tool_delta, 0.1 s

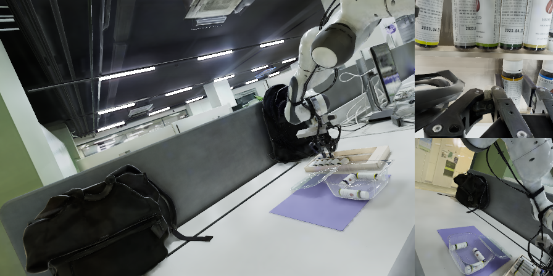R 491 360 991, -1 100 -1, -60 0 80, 23. Camera 377, -2 5 100, 93 38 0

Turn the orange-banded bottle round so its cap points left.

R500501499500500500477
